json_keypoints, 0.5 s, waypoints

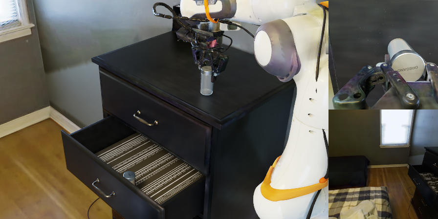R 515 -247 61, 0 0 -100, 100 2 0, 44. Camera -290 695 678, 63 -58 -52, -68 -74 0
{"arm": {"points": [515.3, -247.7, 180.7, 482.7, -247.7, 60.8, 546.9, -246.7, 60.5]}}

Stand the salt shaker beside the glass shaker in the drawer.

{"arm": {"points": [515.6, -247.5, 219.8, 503.1, -247.5, 99.8, 527.2, -247.1, 99.7]}}
